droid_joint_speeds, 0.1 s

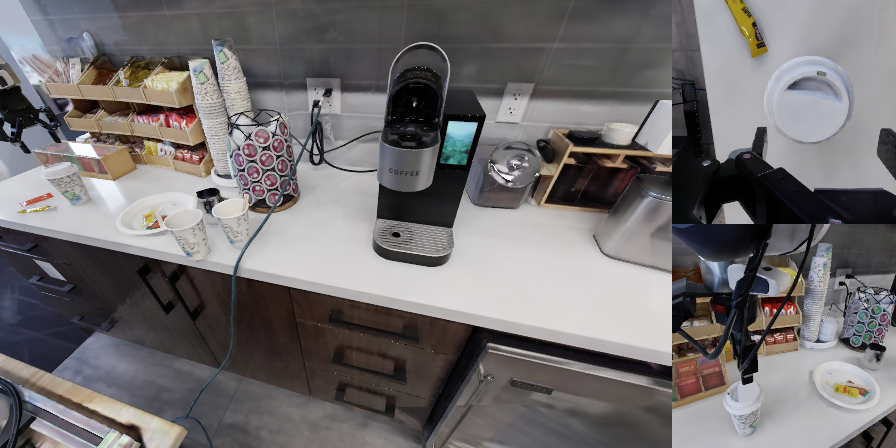R joints 61 42 -26 -72 17 111 124, 543 506 196, 1 0 -100, 100 0 1, 80. Camera 57 -590 495, 75 26 -61, 31 -95 -3

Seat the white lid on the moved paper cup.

[-0.03, 0.05, 0.01, 0.08, 0.01, -0.06, 0.00, 0.00]
